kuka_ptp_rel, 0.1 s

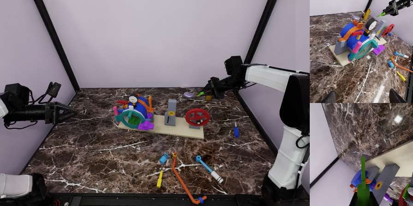R joints 11 108 90 -40 -38 82, 448 -244 169, 34 66 -67, -78 -19 -59, 13. L joints 18 68 53 -53 66 40, 264 323 221, 43 -82 -38, -72 -56 41, 71. Camera -173 -25 634, 76 3 -65, 2 -100 -2

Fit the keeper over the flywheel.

R: PTP_REL {A1 0.22, A2 -0.41, A3 0.18, A4 -1.43, A5 -0.53, A6 3.41}
R: GRIP(0.0)
L: GRIP(70.5)
